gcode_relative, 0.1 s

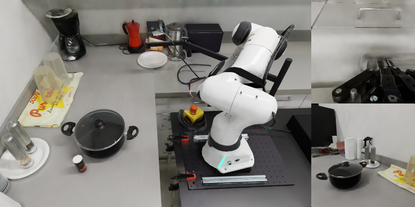R -100 -537 -85, 10 -43 -89, 99 5 9, 0. Camera 299 528 929, -3 -72 -70, -100 4 0

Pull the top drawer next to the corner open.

G91 G1 X0.0 Y5.4 Z-1.1 A1.7 B0.4 C0.0 S0.4
